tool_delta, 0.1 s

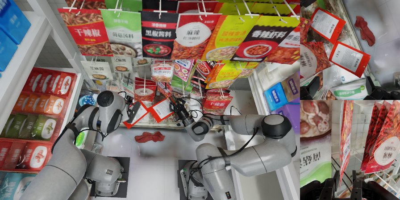R 168 977 516, -54 -25 80, -84 10 -53, 28. L -123 867 369, 14 95 27, -44 30 -85, 90. Camera 1277, 1 89 45, 100 -1 0

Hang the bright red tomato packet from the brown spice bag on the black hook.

R515534476487504478499 L500500500500500500500
